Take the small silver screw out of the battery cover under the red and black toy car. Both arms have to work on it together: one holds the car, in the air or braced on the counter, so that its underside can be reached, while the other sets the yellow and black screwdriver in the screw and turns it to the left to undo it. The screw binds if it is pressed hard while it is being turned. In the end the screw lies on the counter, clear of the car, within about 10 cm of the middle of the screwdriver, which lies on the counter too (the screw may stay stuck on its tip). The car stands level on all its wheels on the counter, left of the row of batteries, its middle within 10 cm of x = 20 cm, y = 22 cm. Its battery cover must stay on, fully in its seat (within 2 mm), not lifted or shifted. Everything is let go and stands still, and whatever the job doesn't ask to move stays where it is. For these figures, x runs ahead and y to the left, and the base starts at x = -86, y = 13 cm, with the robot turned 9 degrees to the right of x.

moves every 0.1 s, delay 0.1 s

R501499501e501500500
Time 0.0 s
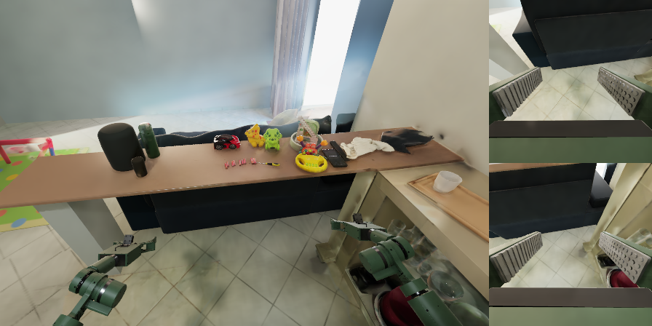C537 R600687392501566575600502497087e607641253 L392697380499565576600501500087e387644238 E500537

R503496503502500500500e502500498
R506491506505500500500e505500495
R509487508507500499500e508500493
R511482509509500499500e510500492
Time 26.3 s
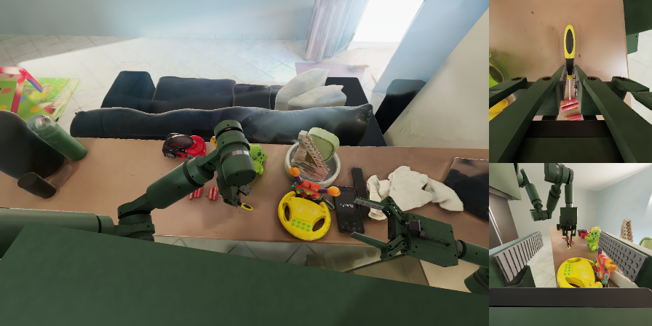C557 R563631294406500533533500594086e651615192 L490669318500600500457500410011e435621289 E508557

L507489498
L507489497
L503494498
hold
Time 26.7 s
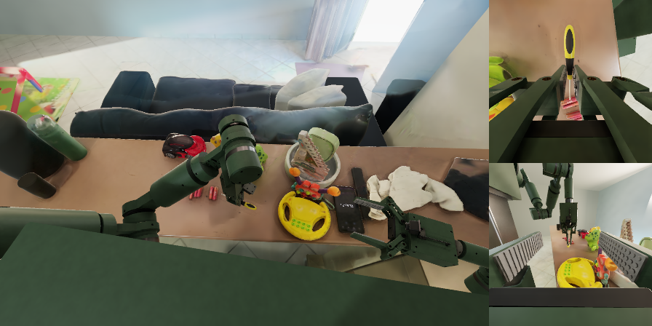C557 R563631294406500533533500594086e651615192 L493664317500600500457500410011e438619289 E508557

hold
hold
L502497501e500497503
L506489504500499499491e501491511
L509479507501498498491e500483521
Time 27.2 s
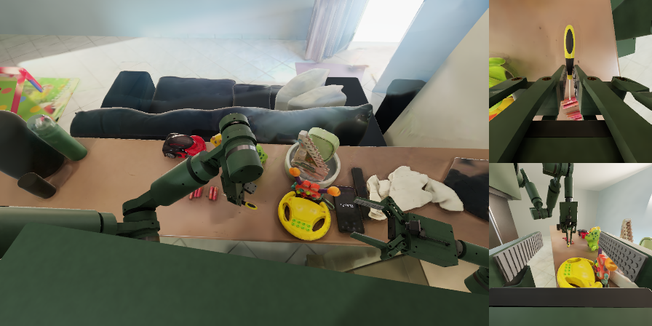C557 R563631294406500533533500594086e651615192 L494663317500600500457500410011e438617291 E508557

L511471509501498499491e500475529
L510464509501497500491e501466534
L508458507501496500491e499459536
L505456505501496501491e499454534
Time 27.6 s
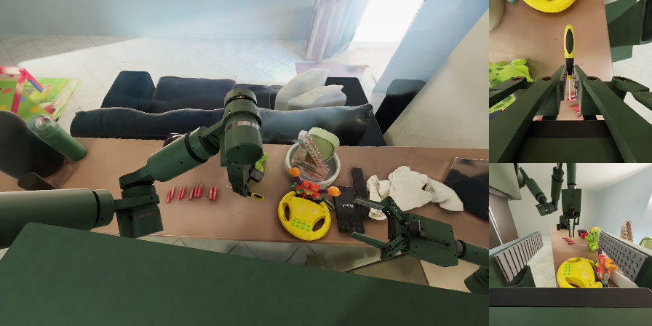C557 R563631294406500533533500594086e651615192 L498650319502600500461501408011e438605303 E508557

L500456502501495502491e498451531
L495458500501494503491e497451526
L493462497501494504491e498454520
L493467497502494504491e498459515
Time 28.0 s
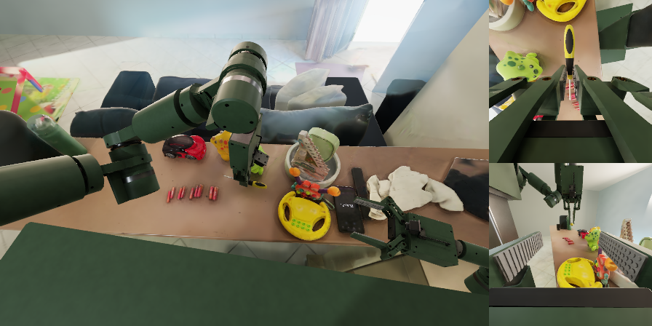C557 R563631294406500533533500594086e651615192 L498631319498600501469500405011e438586315 E508557

L493476497501495503491e498469510
L495486498e498482505
L498495500e499494502
hold
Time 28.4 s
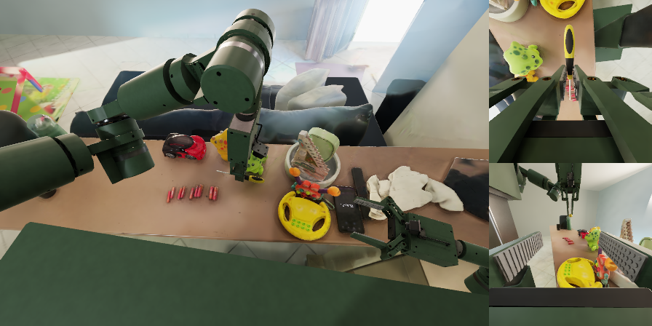C557 R563631294406500533533500594086e651615192 L495623318494600501474500403011e437574319 E508557

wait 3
R497500501e497503500
R486502504498499501500e490511505
R472503508497498502500e481521512
R460501513496497502500e472528518
